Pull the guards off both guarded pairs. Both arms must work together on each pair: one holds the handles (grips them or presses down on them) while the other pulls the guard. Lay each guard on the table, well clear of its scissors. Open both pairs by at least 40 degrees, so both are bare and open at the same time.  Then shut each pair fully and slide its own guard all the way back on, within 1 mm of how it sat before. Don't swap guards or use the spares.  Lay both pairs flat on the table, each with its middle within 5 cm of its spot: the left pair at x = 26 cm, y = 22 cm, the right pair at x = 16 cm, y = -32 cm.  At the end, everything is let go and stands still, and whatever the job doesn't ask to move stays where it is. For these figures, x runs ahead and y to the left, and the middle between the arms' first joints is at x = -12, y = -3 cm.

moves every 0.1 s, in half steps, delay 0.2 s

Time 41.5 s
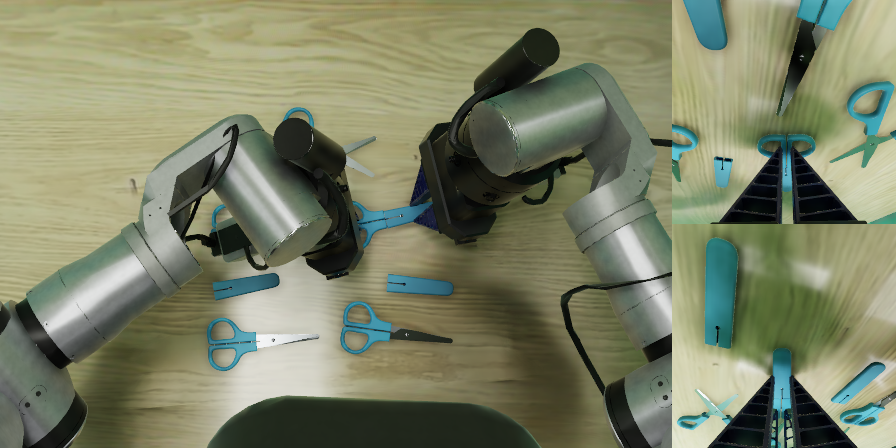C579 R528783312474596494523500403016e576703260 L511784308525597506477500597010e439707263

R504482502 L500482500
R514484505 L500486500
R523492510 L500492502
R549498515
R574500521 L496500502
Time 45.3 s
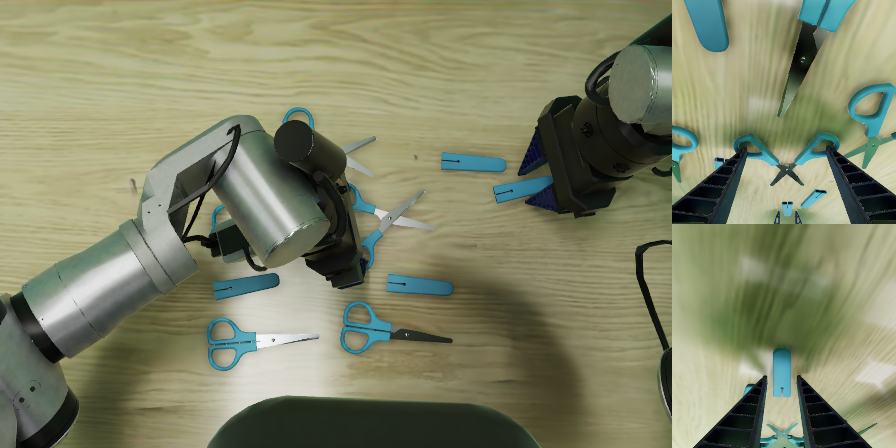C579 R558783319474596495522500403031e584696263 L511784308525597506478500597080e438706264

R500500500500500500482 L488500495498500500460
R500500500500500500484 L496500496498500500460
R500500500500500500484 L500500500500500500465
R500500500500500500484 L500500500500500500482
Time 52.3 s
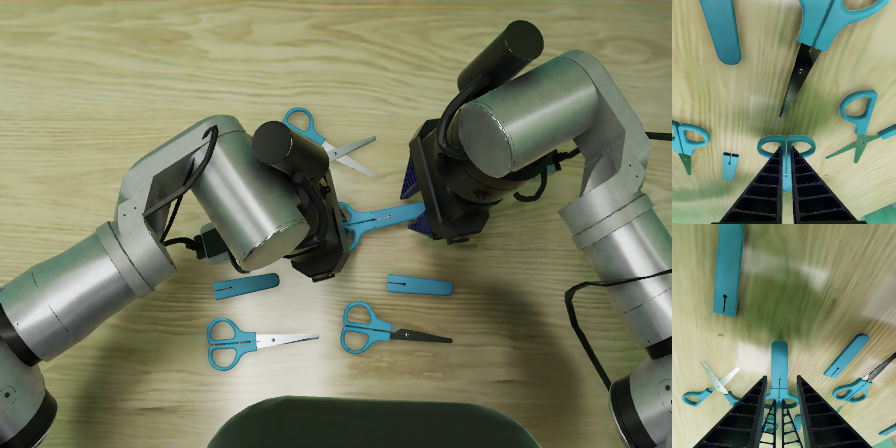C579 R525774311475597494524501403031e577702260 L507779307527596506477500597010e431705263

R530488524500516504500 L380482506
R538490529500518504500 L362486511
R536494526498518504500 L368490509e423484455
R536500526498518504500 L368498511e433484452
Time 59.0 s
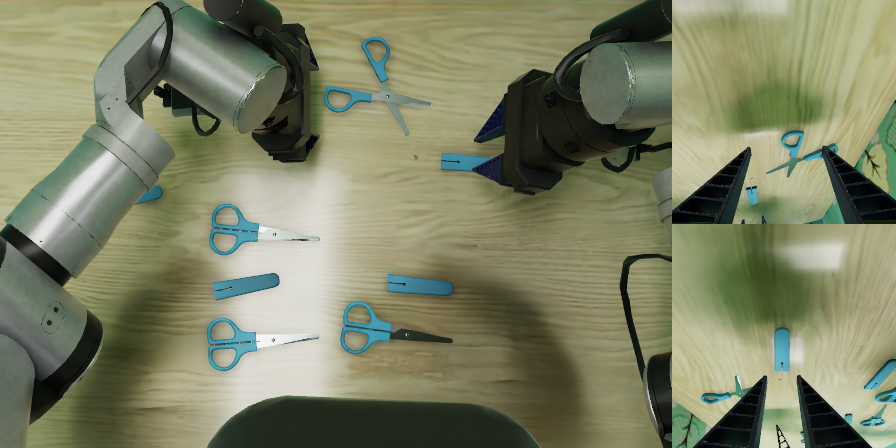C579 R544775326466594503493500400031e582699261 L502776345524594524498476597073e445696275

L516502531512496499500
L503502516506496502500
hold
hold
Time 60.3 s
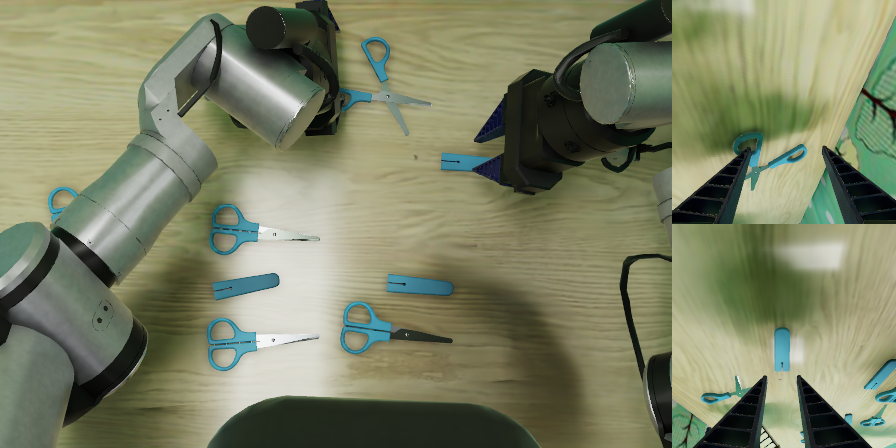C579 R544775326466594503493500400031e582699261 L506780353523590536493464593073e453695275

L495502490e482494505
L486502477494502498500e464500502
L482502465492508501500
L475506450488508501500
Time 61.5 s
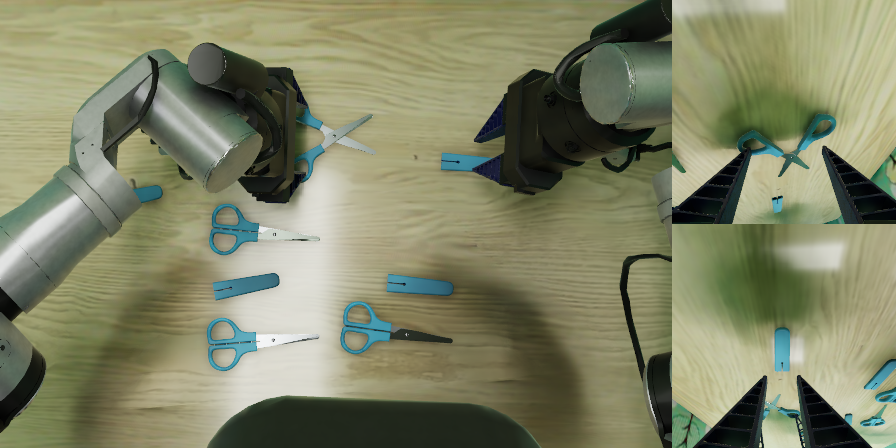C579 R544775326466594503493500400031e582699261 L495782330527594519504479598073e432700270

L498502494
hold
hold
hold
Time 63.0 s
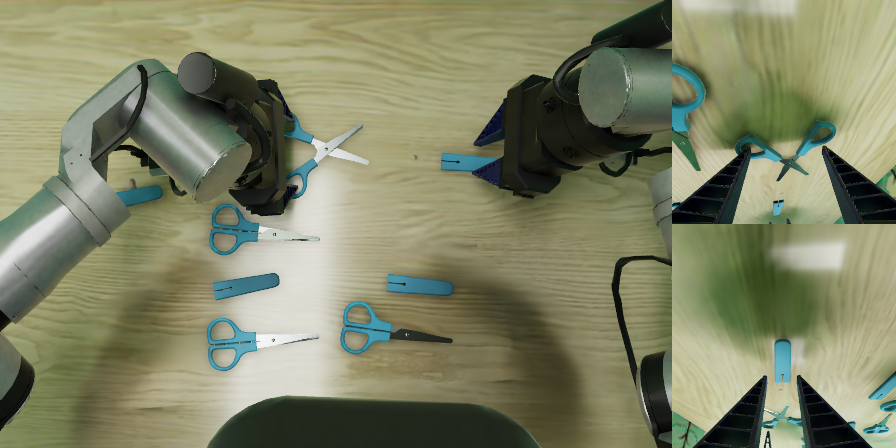C579 R544780326465594503492501400031e581700262 L493783328525596515491487599073e432700269

R498512500 L496506504482498499500
R498510498 L496504506488498501500
R496506500 L498500504
R496502500 L498500504
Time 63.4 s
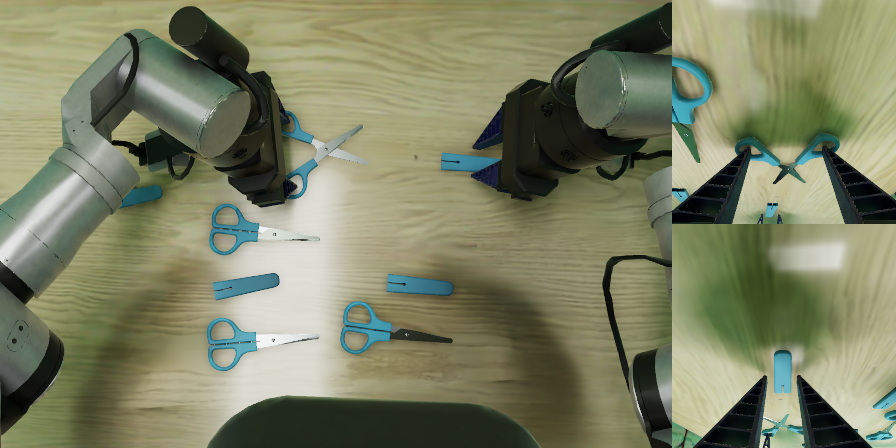C579 R544783326465594503492501400031e580700262 L492784328526597503488500599073e437698273

hold
hold
hold
R498500500500500500468 L496498502500500500460
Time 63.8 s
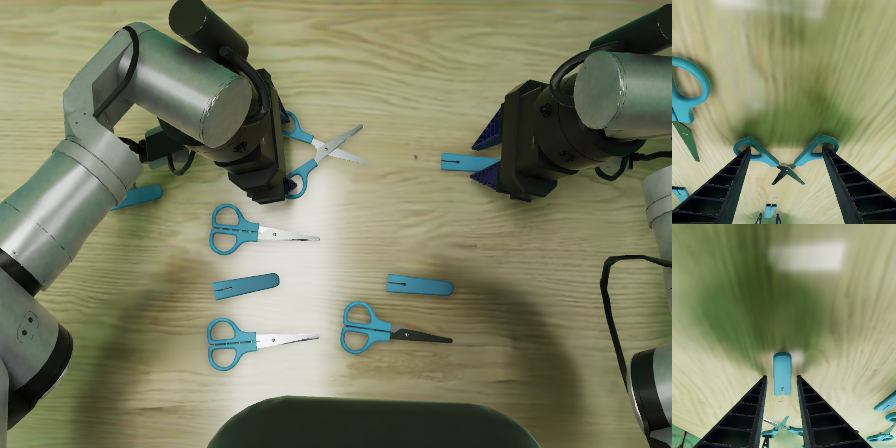C579 R544783326466594503492501400031e579700262 L492784329526597503488500599073e438697274

R498500500500500500468 L494498500500500500460
R500500500500500500482 L494500500500500500460
R500500500500500500484 L498500500500500498460
R500500500500500500484 L500500500500500498472
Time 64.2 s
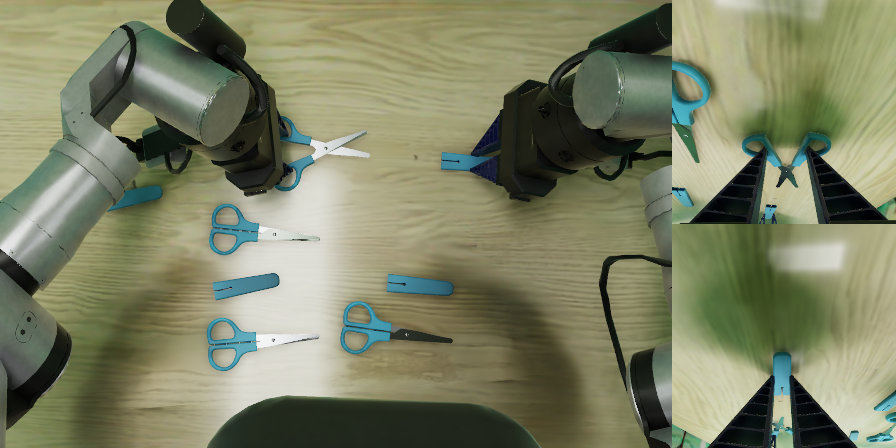C579 R544783326466594503492501400016e579700262 L491784329525597503488500599028e438697274

R500500500500500500484 L500500500500498500490
L504498500500504500491
L508496499500512500491
L514498501500520500491
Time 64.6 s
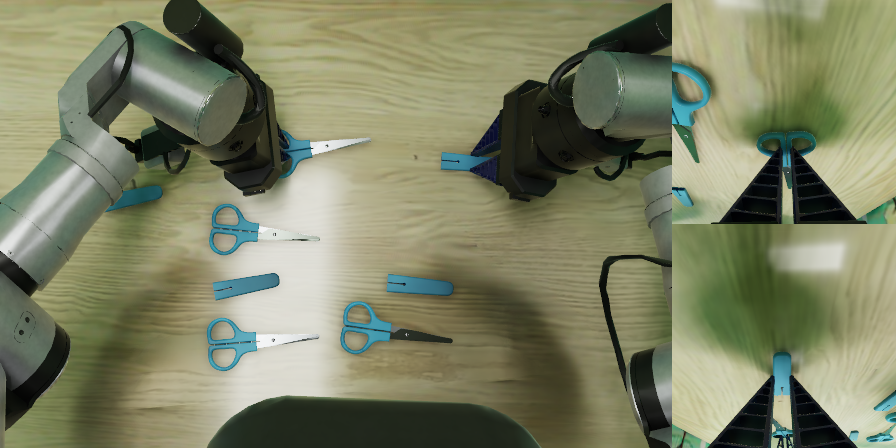C579 R544783326466594503492501400016e579700262 L491784329526597503489500599010e439697274

L520498503500524500491
L514498503500518500491
L508500503500510500491
L504500502
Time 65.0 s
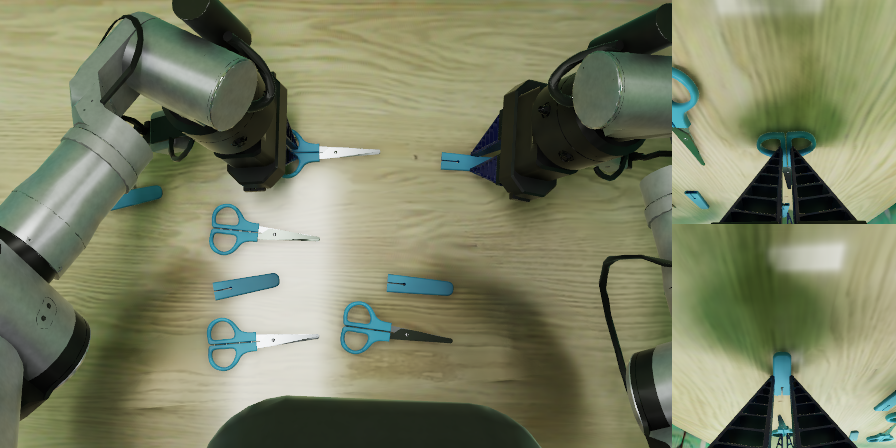C579 R544783326466594503492501400016e579700262 L494784329526597499504500600010e443695276

hold
hold
hold
R490496501 L498500502500500500514
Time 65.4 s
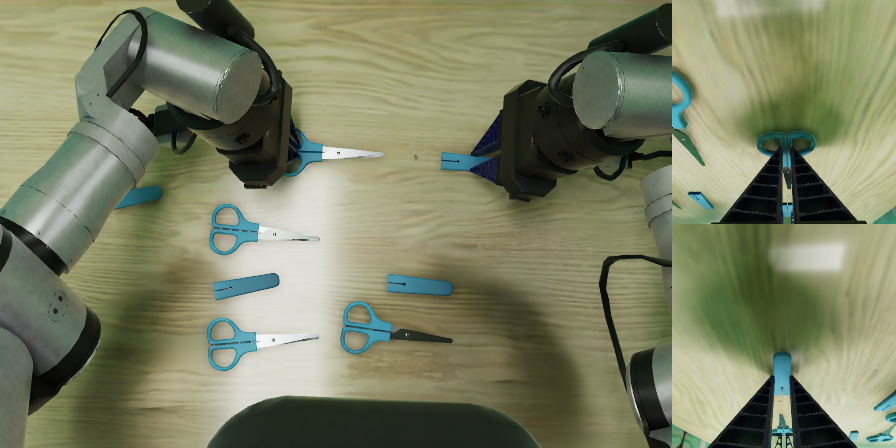C579 R544783326466594503492501400016e579700263 L494784329526597498506500600010e444694277

R482494501500500498490 L494500500500500500505
R462492503500498496490 L492500501
R448492506500496494490 L492500501
R444496506500494494490
R450504505500496494490
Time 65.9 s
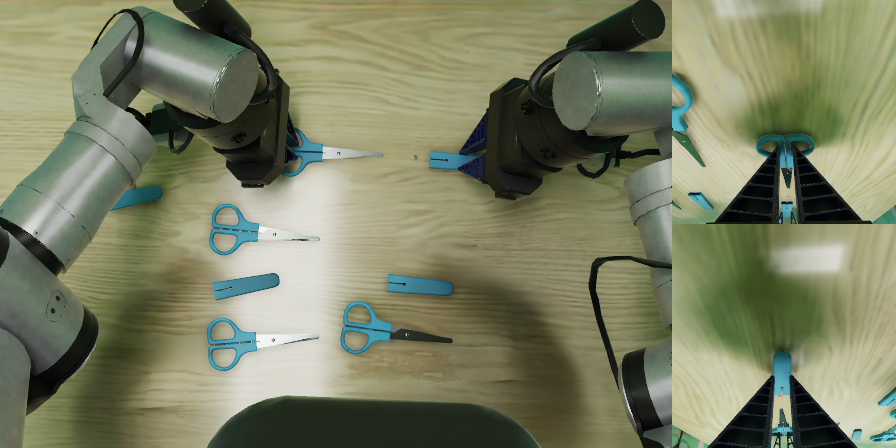C579 R537782326468595503493500400016e576700264 L493784329525597498506500600014e444694277

R468508502
R480506501
R494504500
hold
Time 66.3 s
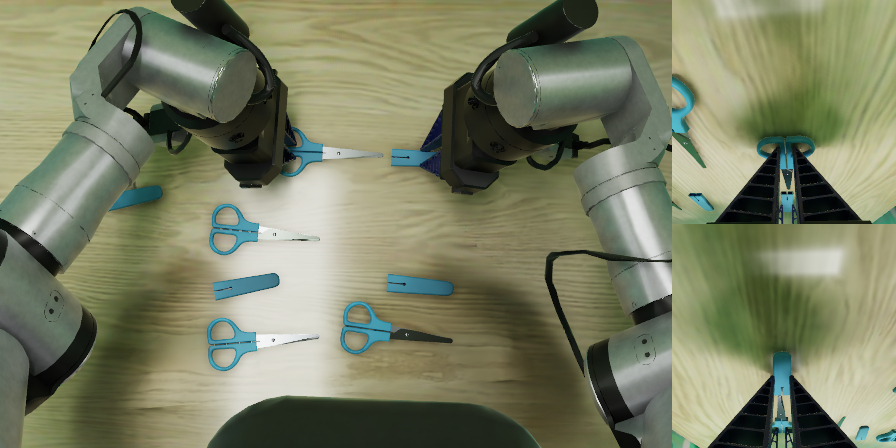C579 R530783327471596502495500400016e571699266 L493784329525597498506500600014e443694277

hold
hold
R496502500500498498490 L500500500500498500486
R492502503500496498490 L500500500500498500486
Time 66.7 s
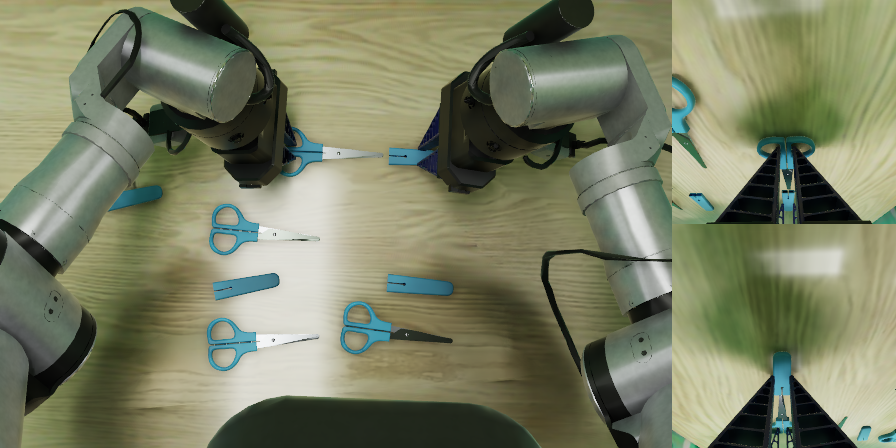C579 R529783327471596502495501400016e570699266 L493784329526597498506500600014e443694276

R486502501 L500500500500500500491
R486502499 L500500502500500500491
R478502499 L500500502500500500491
R470502500
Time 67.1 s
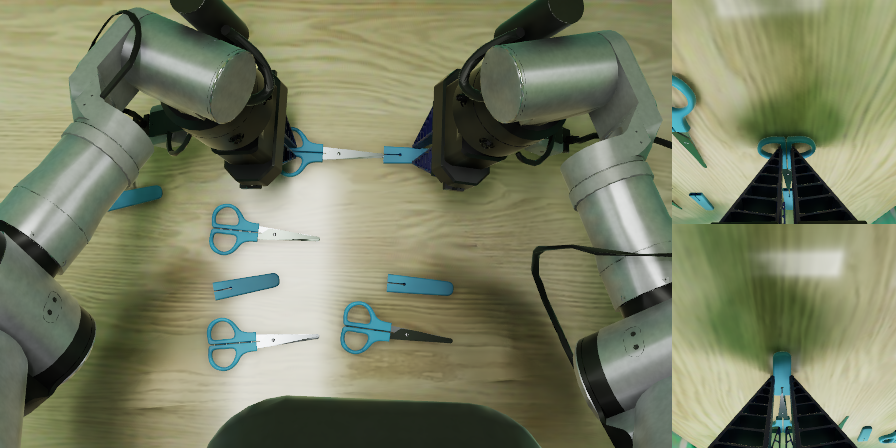C579 R527783328471596502496501400016e568699267 L493784329526597498505500600010e443694276

R460494499500500506490 L500492500500496498491
R456486499499500512490 L502484500500492496491
R454486499499500510490 L506484500502494494491
R456486501 L510486501502496496491
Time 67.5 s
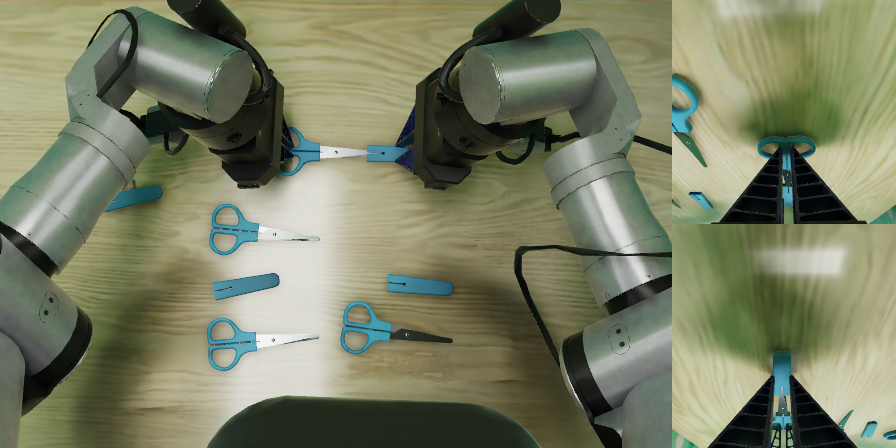C579 R521782328469595502496500400016e566698268 L492783329526597499502501600010e442695276

R460490503 L510490501500502498491
R460494501e491490509 L510494501500508498491
R462494503e493490511 L516492501500506498491
R474494502 L516494501
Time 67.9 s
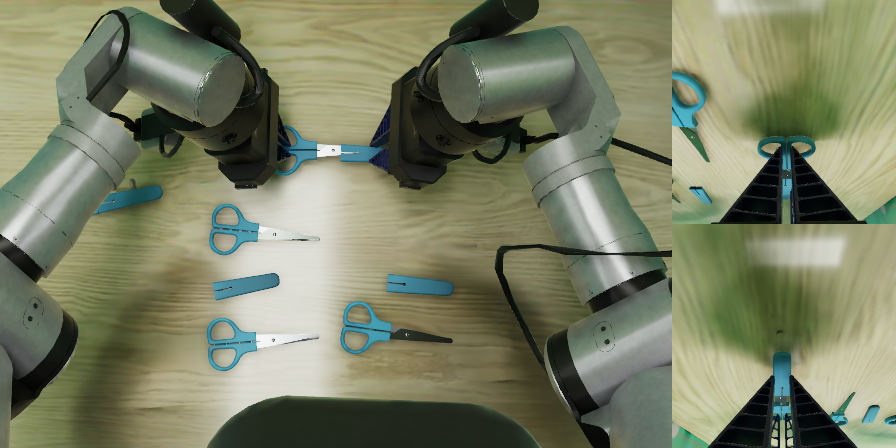C579 R512780328466594501496500400016e563698269 L493782329527596499503501600010e440695276

R476492502 L522492501
R472490500 L528492500
R474490500 L528490500
R476488500500498506490 L526490500502502494491
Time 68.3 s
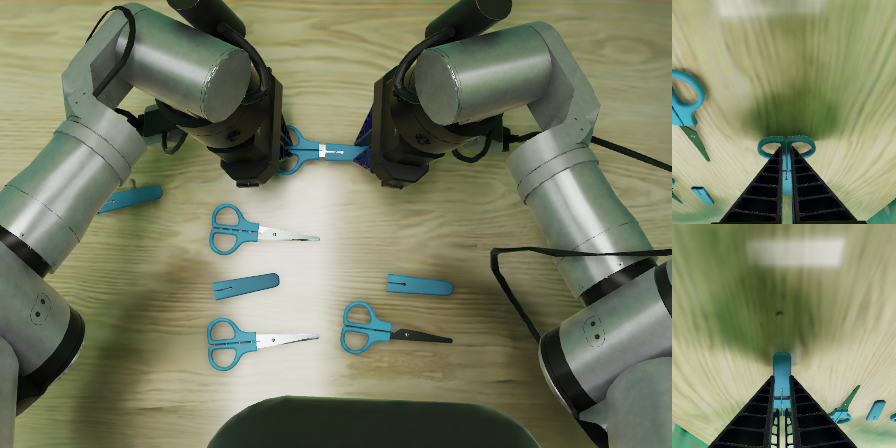C579 R512781328469595501495500400016e562697270 L492782329525597498503501600010e441694276

R486494501500498506490 L514492501502502494491
R498498500500498506490 L504496502502502494491
L506494502502500494491
L510494501
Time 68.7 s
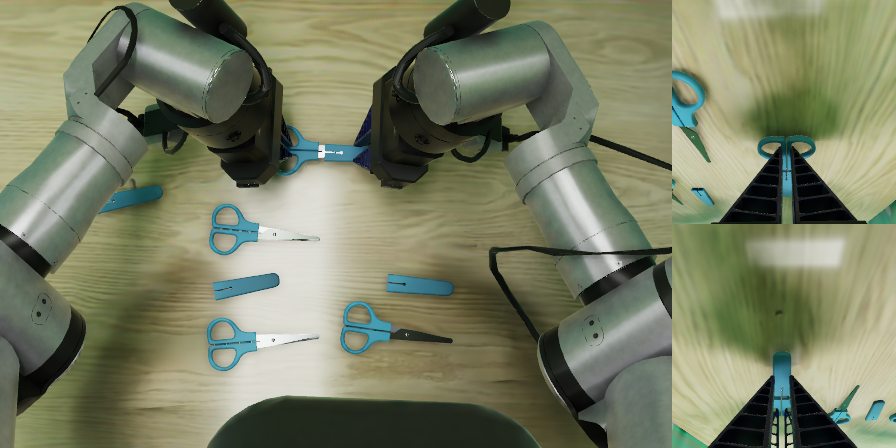C579 R511781328468595501496500400016e562697270 L492782329525597498504501600010e441694276

L510496501
L510496501
L510496501
L510496501
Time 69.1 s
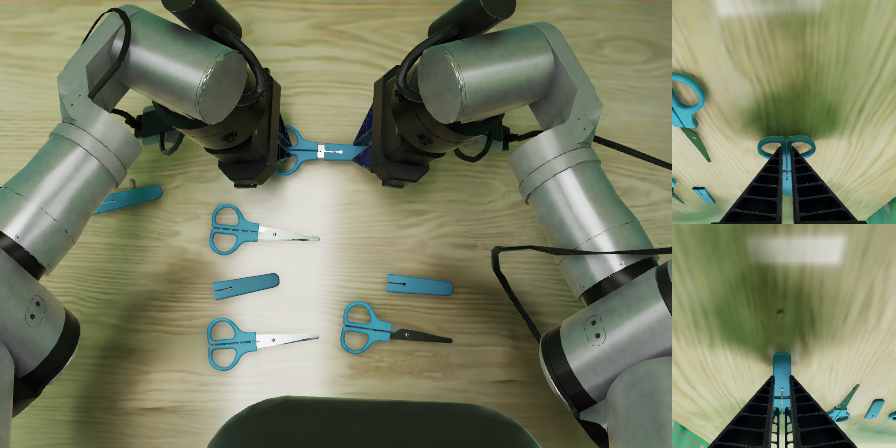C579 R512780328467594501496500400016e562697270 L492782329527596499504500600010e440695276

L508496501
L508496501
L508496501
L506498502
L506498502
R496498500 L506496502
R496498500 L506496502
R496498500 L506496502
R496498500 L506496502
R496498500 L506496502
R496498500 L506496502
R496498500 L506496502
R488494501 L514494501
R480490499 L524492500
R472488500 L530490500
R464486500 L534488500
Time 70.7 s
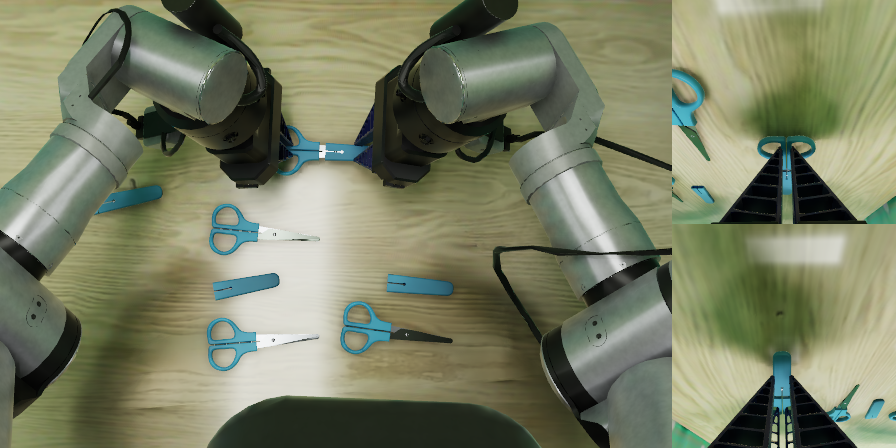C579 R512781328468595501495499400016e562697270 L493782329526596499503501600010e441695276

R464486498 L532490500
R466486498502496506490 L530490500
R464486500502496506490 L530490500500502494491
R468488500502496506490 L530490500500502494491
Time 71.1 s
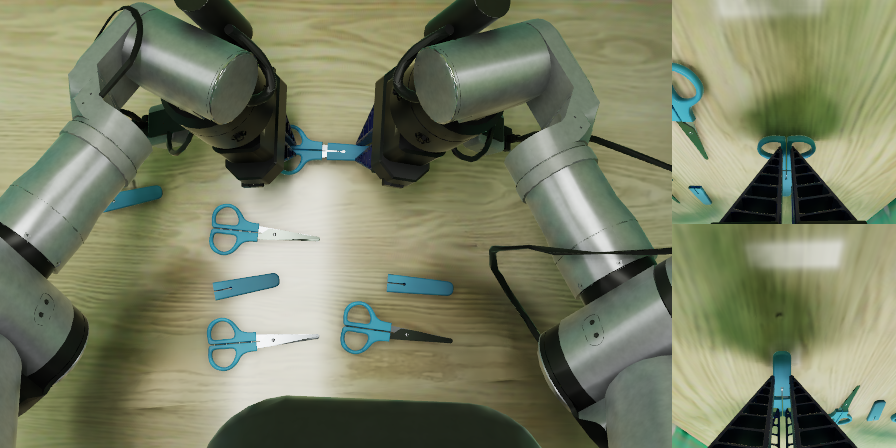C579 R512780328470595501495499400016e562696270 L493782329525597499502501600010e442694276

R488496501 L506494500
R506504502 L490498501
R506502500 L494498500
R504502500
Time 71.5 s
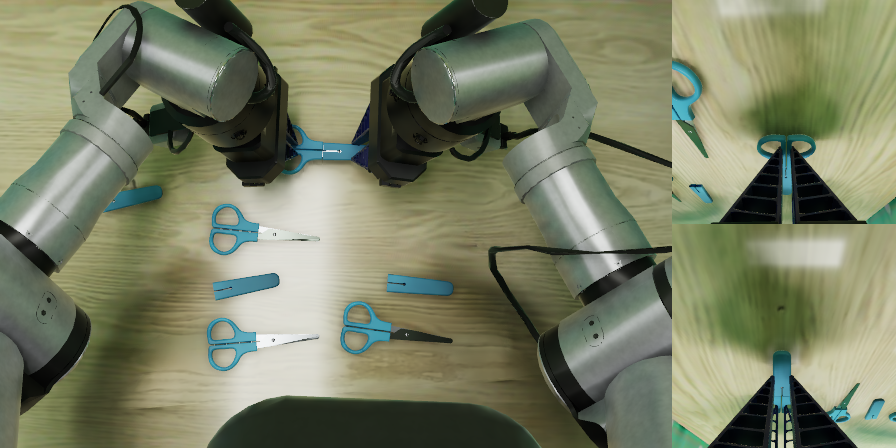C579 R511780328467594502498501400016e562697270 L493781329527596498504501600010e442694276

hold
L496500500
L496500500
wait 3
L498500500500500500514
L498500500500500500506
hold
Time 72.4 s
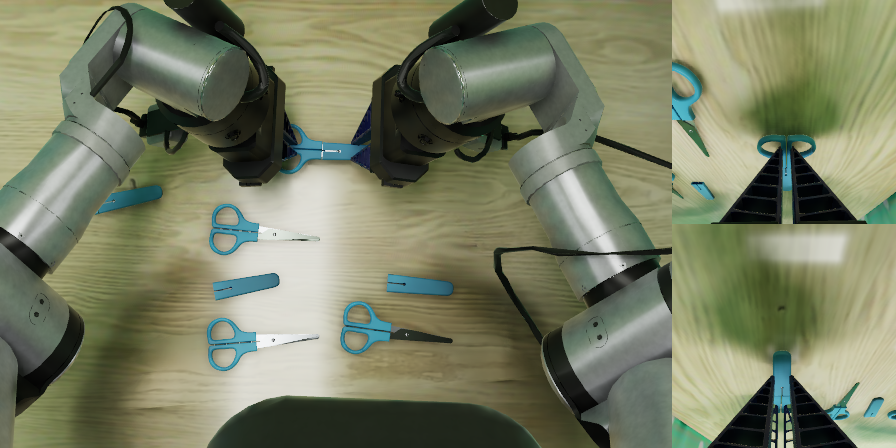C579 R511780328466594502497501400016e562697270 L494781329528596498504501600011e441694276

L496504500
L496504500
hold
hold
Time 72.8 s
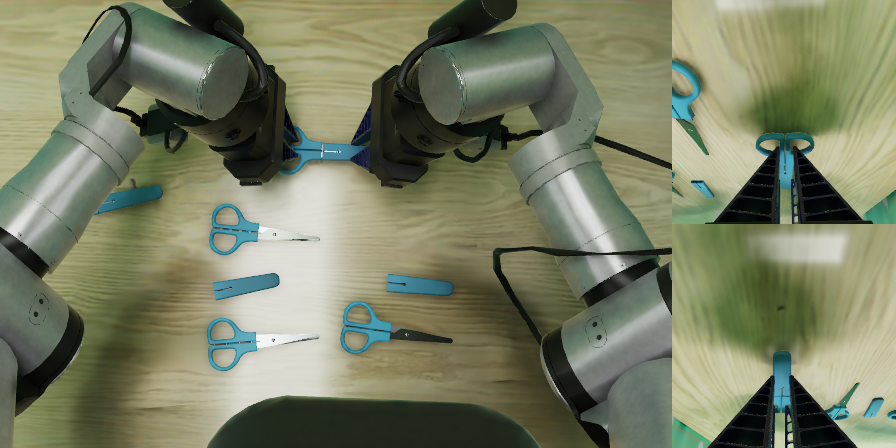C579 R511780328466594502497501400016e562697270 L494781329528596498503501600015e441694276

R502494500 L492474499
R502490500 L484446499
R519490491500496500490 L484456501
R537492479500494500490 L490480499
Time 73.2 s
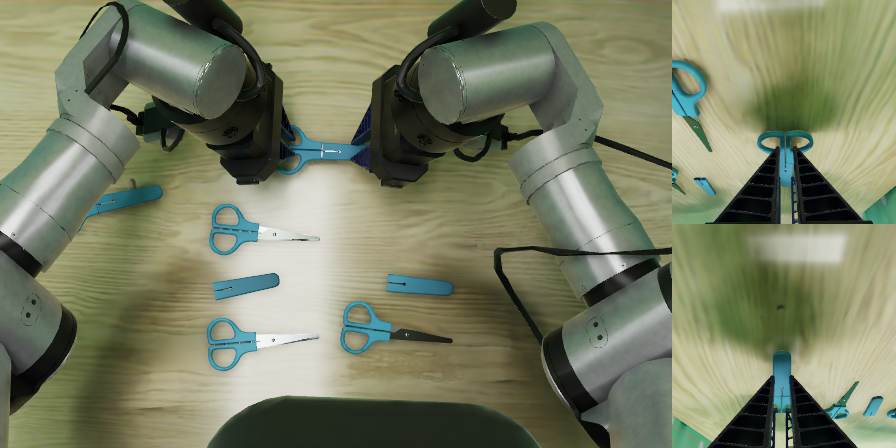C579 R511779328466594502497501400016e564697269 L492776330528596499503501600015e438694276

R570488461500486500490 L484488497
R591482448500480500490 L476484500
R606486443500478498490 L474484500
R602490441500478500490 L474486498
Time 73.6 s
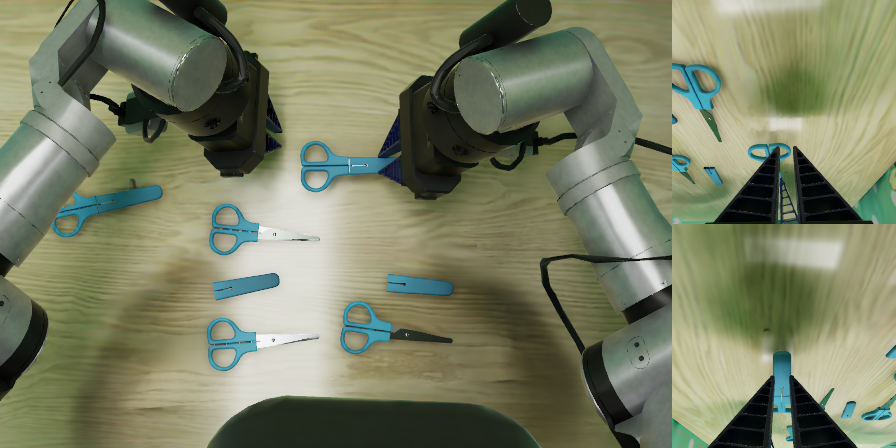C579 R524777321467594498507500400016e574699264 L488771330528596499504500600015e433692276

R602494441500478500490 L474488498
R604498441500480500490 L474490498
R602502441500480500490 L474494498
R604506439500478500490 L472496498
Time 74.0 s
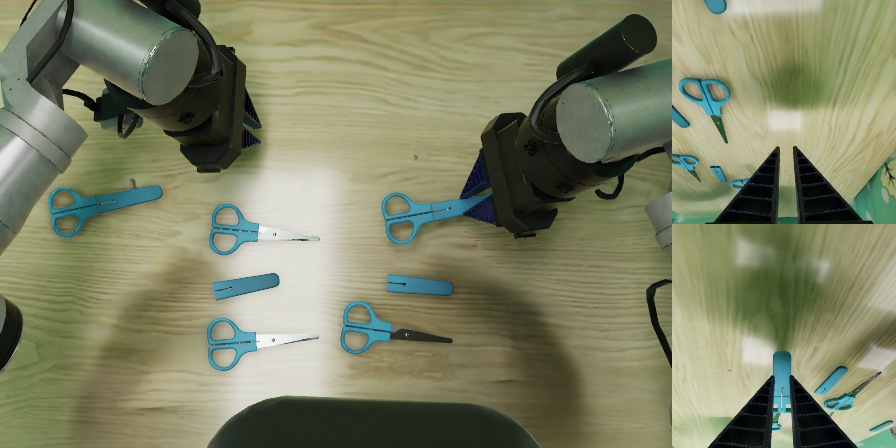C579 R545775309468595493523500403016e590699255 L483769330528596499504500600015e429692275

R604510439500478502490 L472500498
R606514441498480500490 L474502500
R600516443498482500490 L476504498
R593518448498484502490 L476506498
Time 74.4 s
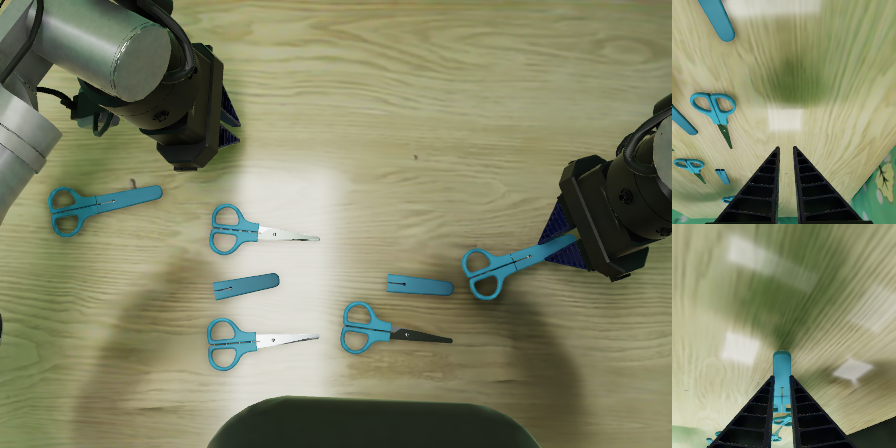C579 R567777297470594488539501408016e601696247 L478768330528596499504500600015e425691275

R566516461498490500490 L482508497
R540510475498494500490 L488506499
R515512491 L494504498
R508518495 L496502498
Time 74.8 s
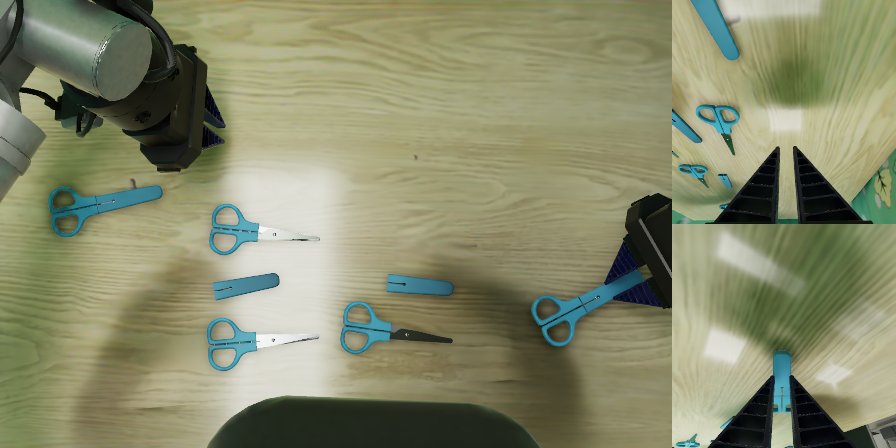C579 R581780289470594484548500412016e606694243 L475769330528596499504500600015e424691274

R500514500
R498510500
R498504502
hold
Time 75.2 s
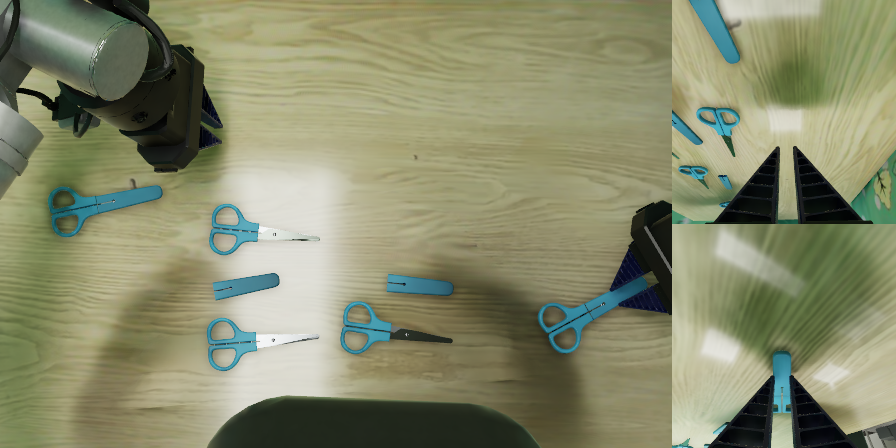C579 R582783289470594484547500412016e605695243 L474769330528596499504500600015e424691274

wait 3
R498500500502500500528
R500500500502500500528
R502502498500500500522
R502500500500502500505
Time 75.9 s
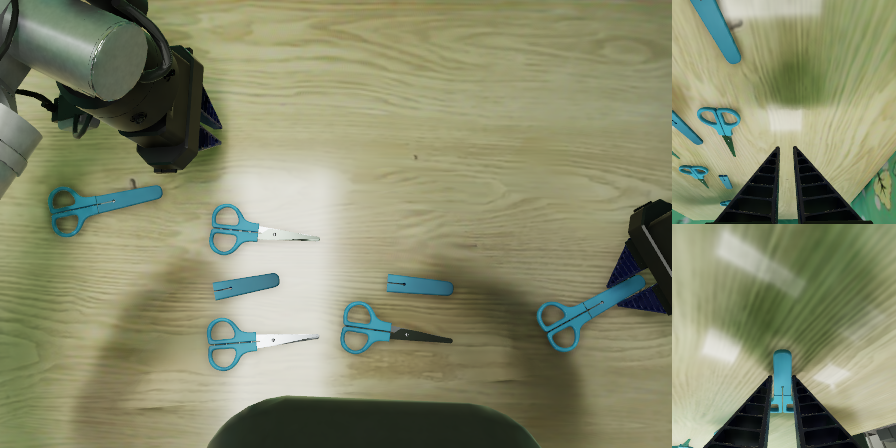C579 R581783289470594484548501412038e605695243 L474769330528596498504501600015e424691274

hold
hold
hold
R502480500
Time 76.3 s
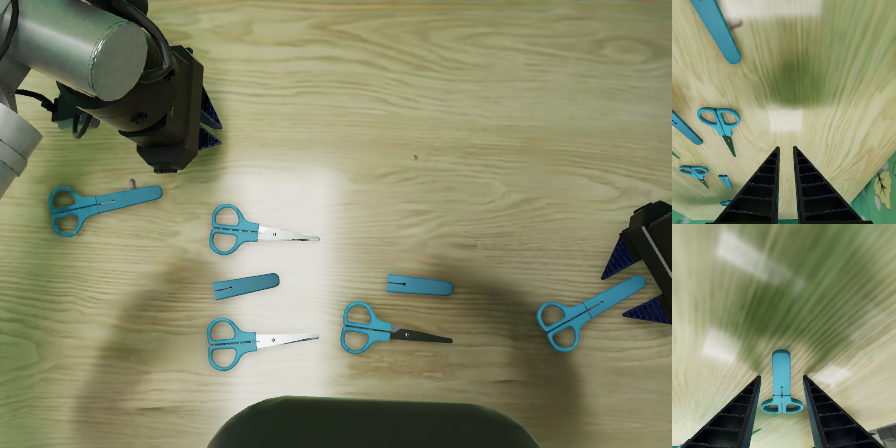C579 R581783289470594485547501412043e606695242 L474769330528596498504501600015e423691274

R500458500
R496454502
R490460505
R492478503
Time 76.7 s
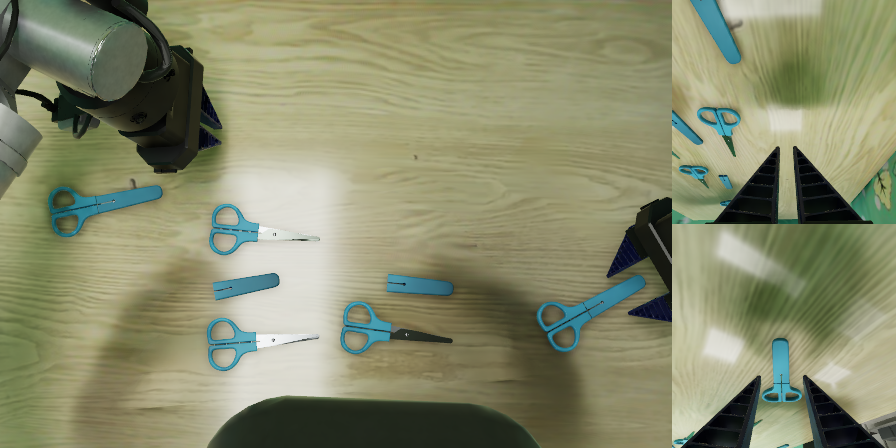C579 R582777289470594485547501412043e607693241 L474769330528596498504501600015e423691274

R496492502
R498498500
R500500500
hold
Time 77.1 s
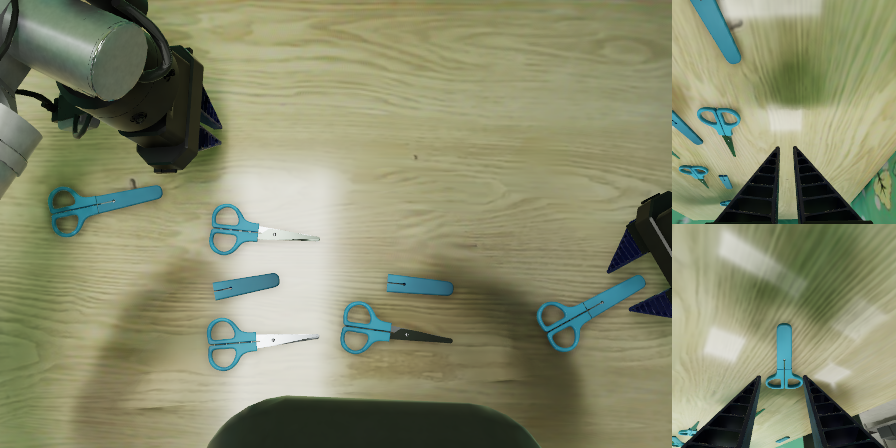C579 R581774289470594485547501412043e608692241 L474769330528596498504501600015e423691274

hold
hold
hold
hold
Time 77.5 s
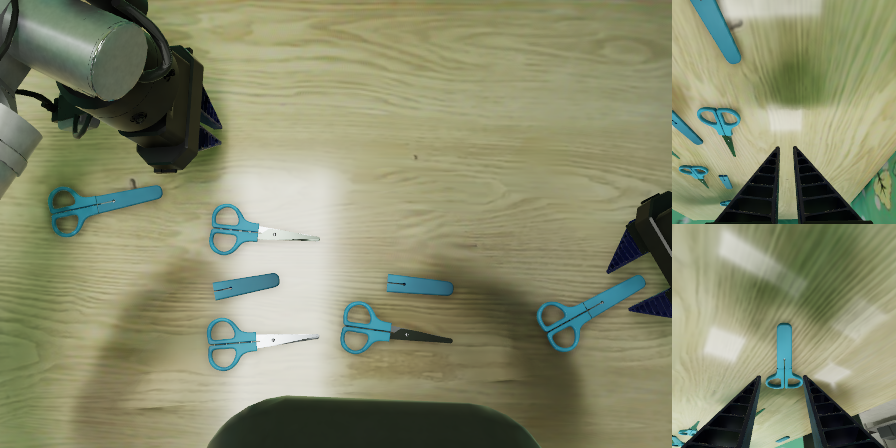C579 R581774289470594485547501412043e608692241 L474769330528596498504501600015e423691274

hold
hold
hold
hold
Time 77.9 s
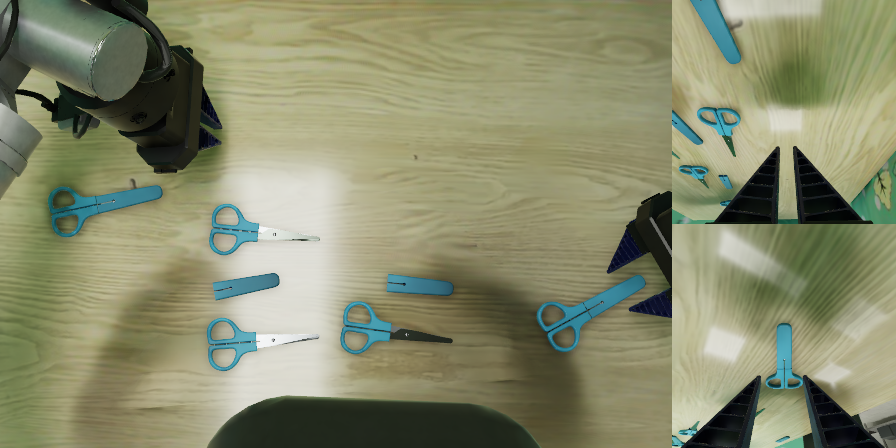C579 R581774289470594485547501412043e608692241 L474769330528596498504501600015e423691274

hold
hold
hold
hold
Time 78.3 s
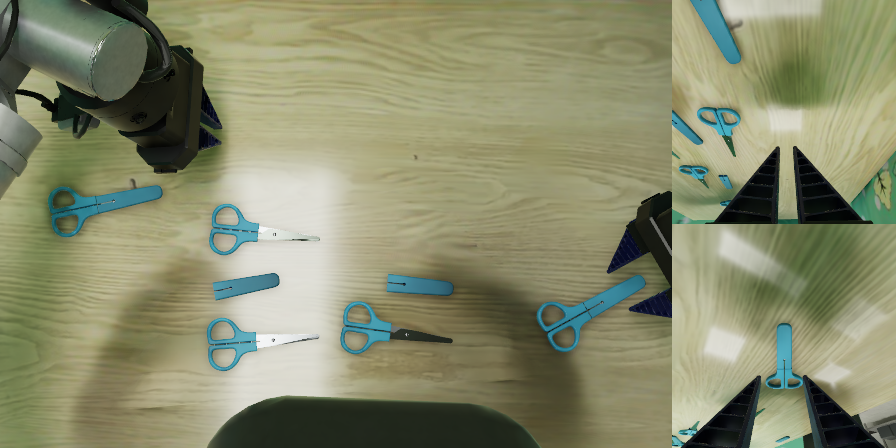C579 R581774289470594485547501412043e608692241 L474769330528596498504501600015e423691274

done
